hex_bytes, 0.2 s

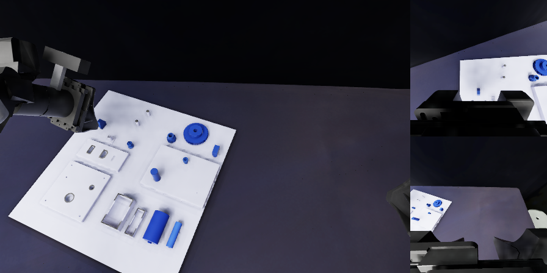R 259 306 94, 2 68 74, 100 0 -3, 73. L -291 487 341, 28 81 52, 89 -1 -45, 27. Camera 538, -2 85 53, 100 3 0

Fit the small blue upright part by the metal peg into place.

8008008008008008000268037EF85C80D81080AA51
